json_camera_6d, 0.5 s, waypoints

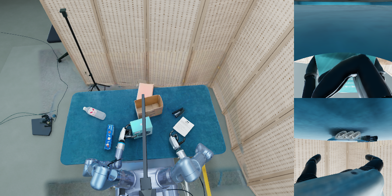R 259 298 1352, 59 -47 66, -79 -51 33, 98, tips 10 72 135, 5 155 140, -8 83 87, -26 81 81, -40 82 67. L -105 271 1378, 94 -32 6, -30 -80 52, 86, tips 19 83 125, 32 156 134, 33 87 88, 41 86 64, 54 83 52. Camera 1383, -1 -54 -84
{"right": {"position": [0.259, 0.298, 1.352], "rotation": [-0.179, 0.717, 0.674, -0.791, -0.513, 0.335], "gripper": 0.098, "thumb": [0.010, 0.072, 0.135], "index": [0.005, 0.155, 0.140], "middle": [-0.008, 0.083, 0.087], "ring": [-0.026, 0.081, 0.081], "little": [-0.040, 0.082, 0.067]}, "left": {"position": [-0.105, 0.271, 1.378], "rotation": [0.124, 0.508, 0.852, -0.305, -0.798, 0.520], "gripper": 0.086, "thumb": [0.019, 0.083, 0.125], "index": [0.032, 0.156, 0.134], "middle": [0.033, 0.087, 0.088], "ring": [0.041, 0.086, 0.064], "little": [0.054, 0.083, 0.052]}}

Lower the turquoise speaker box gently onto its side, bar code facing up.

{"right": {"position": [0.258, 0.298, 1.352], "rotation": [-0.175, 0.719, 0.673, -0.791, -0.509, 0.339], "gripper": 0.103, "thumb": [0.010, 0.072, 0.135], "index": [0.005, 0.155, 0.141], "middle": [-0.008, 0.083, 0.087], "ring": [-0.026, 0.081, 0.081], "little": [-0.040, 0.082, 0.067]}, "left": {"position": [-0.100, 0.245, 1.355], "rotation": [-0.111, 0.570, 0.814, -0.278, -0.804, 0.525], "gripper": 0.052, "thumb": [0.019, 0.083, 0.125], "index": [0.032, 0.156, 0.134], "middle": [0.033, 0.087, 0.088], "ring": [0.041, 0.086, 0.064], "little": [0.054, 0.083, 0.052]}}
